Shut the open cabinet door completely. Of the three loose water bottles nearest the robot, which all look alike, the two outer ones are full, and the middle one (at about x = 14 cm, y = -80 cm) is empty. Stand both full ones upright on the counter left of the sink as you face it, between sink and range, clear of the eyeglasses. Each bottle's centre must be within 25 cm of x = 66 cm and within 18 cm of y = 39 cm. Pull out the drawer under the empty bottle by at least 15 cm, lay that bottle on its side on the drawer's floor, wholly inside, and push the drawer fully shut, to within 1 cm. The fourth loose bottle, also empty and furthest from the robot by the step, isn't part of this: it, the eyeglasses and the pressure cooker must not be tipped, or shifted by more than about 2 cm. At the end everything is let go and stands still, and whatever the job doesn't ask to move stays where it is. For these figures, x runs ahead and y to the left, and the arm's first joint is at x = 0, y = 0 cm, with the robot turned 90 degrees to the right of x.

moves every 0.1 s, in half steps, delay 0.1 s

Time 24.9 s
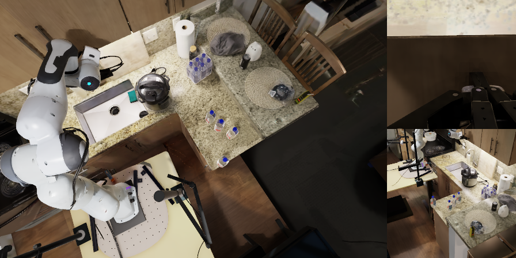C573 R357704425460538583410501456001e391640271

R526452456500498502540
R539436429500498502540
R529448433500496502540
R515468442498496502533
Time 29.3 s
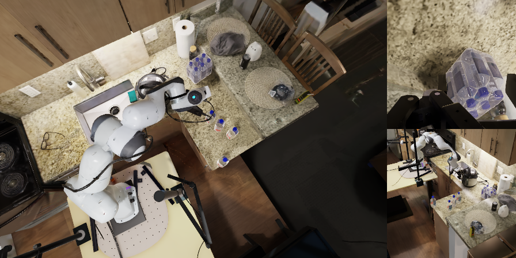C573 R506785397505588547408486536063e430672296

R627604411470520492500e540586525
R617592413471518490500e535580519
R591570435478514492500e528566517
R558542472489508494500e519548512
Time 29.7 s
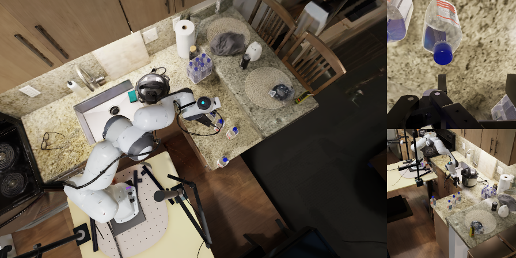C573 R524800380513594531412497547063e435681299

R531518500496504499500
R515504513
R511500514
R511500512
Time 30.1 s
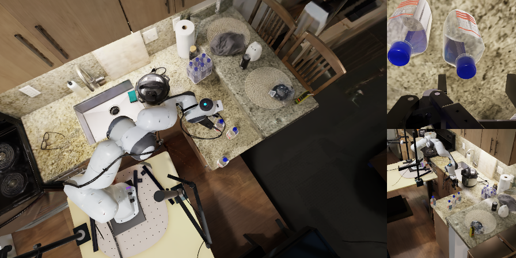C573 R528804377515595527413500549063e437685300

R510502510
R510504508
R507506505
R505506503
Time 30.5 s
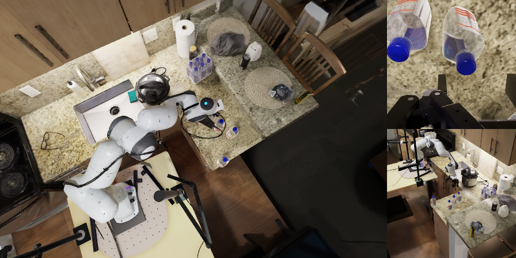C573 R529803378515595527413500549063e437686300

R502502502
R502500500
hold
R500496498
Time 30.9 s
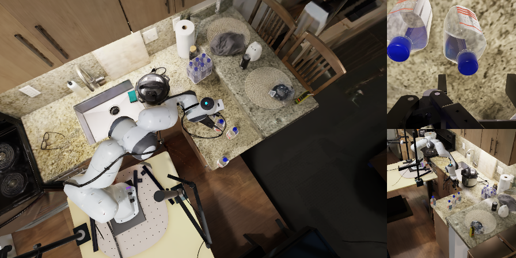C573 R530804379515595527413500549063e438687300

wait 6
R502522508
R506546517
R512574528
R517596535
R519590535
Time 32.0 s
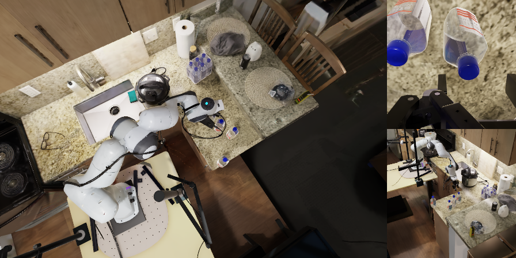C573 R530808379514596526413500549063e438691301

R521584534
R521572534
R519548531
R515530525
